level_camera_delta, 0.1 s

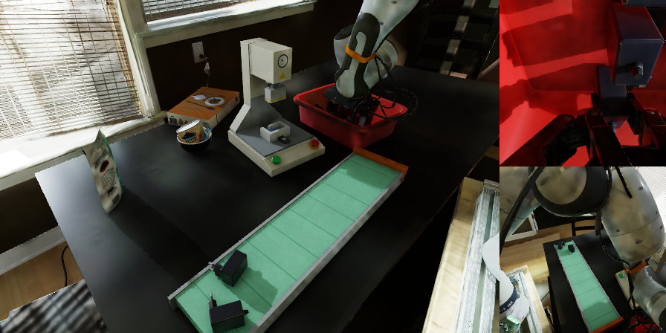R 404 482 958, 40 88 24, -54 2 84, 28. Camera 535, -3 59 81, 100 4 0

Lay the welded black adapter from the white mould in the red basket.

R494497508501499500472
